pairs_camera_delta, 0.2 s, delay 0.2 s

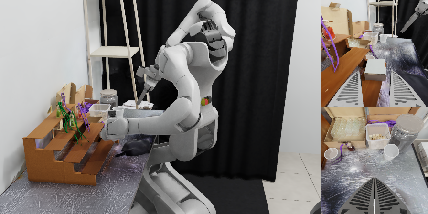R -126 -24 2109, -47 80 38, 17 -34 92, 0. L -242 135 1790, -18 15 97, 98 -7 20, 81. Base. Camera 831, 0 -94 -34

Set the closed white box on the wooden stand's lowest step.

R: position x=+0 y=+0 z=+0 | L: position x=+33 y=-16 z=-51 rotation rx=+0.2 ry=+0.2 rz=-0.3 grip=+1 | base forward=+0 left=+0 turn_left=+0.1
